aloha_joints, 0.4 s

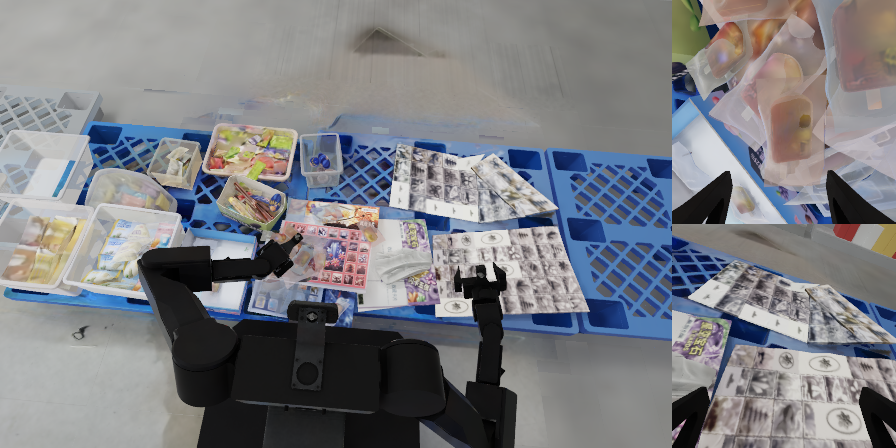R joints 19 38 -21 -100 -25 15 19, 378 -469 220, 94 -2 -33, 8 -95 30, 99. L joints 53 -38 -92 109 40 38 -82, 385 166 145, 29 17 -94, -61 -72 -32, 60. Camera -95 -41 1348, 46 1 -89, 7 -100 2
[0.924, -0.663, -1.600, 1.907, 0.693, 0.656, -1.429, 0.60, 0.326, 0.666, -0.375, -1.752, -0.428, 0.269, 0.327, 0.99]

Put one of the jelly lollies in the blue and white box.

[0.952, -0.605, -1.766, 1.869, 0.658, 0.766, -1.389, 0.60, 0.326, 0.666, -0.375, -1.752, -0.428, 0.269, 0.327, 0.99]
